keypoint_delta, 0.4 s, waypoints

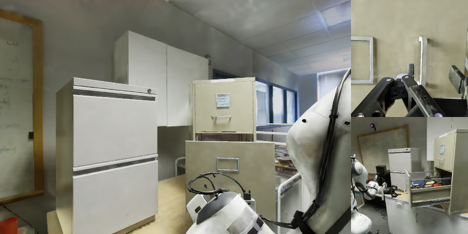R 188 307 625, 46 9 88, -2 100 -9, 54. Camera 525, 0 -1 100, 100 1 0

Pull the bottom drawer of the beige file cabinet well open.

R489496485502501497503492499
